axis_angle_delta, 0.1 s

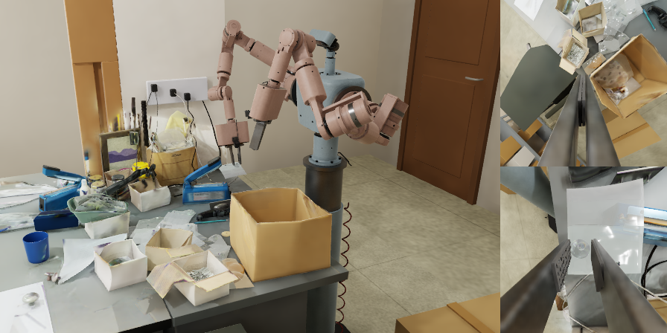R 284 -315 154, -4 27 -96, 100 -2 -5, 24. L 457 386 464, 30 -3 -95, -66 -73 -18, 0. Camera 942 1678 899, -32 -88 -34, -94 34 0

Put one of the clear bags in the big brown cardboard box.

right position: 1.6 0.1 -0.7; rotation: 0.38 -0.20 -0.90 2.4; gripper: 0.0
left position: 0.0 0.0 0.0; rotation: -0.36 0.46 -0.81 0.1
